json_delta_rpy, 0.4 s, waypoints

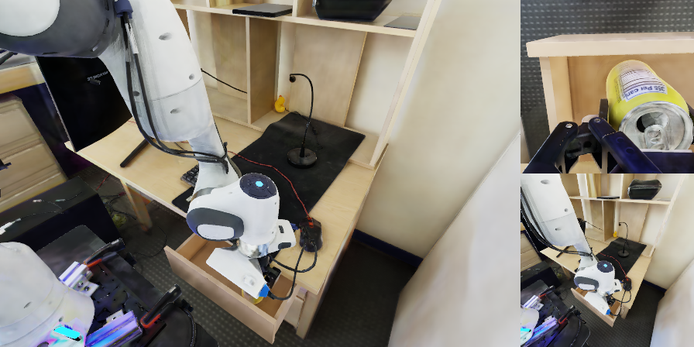R 350 -256 -28, -1 3 -100, 0 100 3, 65. Camera 67 -469 631, 64 44 -63, 57 -82 1

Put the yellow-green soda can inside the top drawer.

{"arm": {"position": {"x": 2.7, "y": -8.5, "z": -24.4}, "rotation": {"roll": -1.7, "pitch": -1.0, "yaw": 0.0}, "grip": 0.73}}
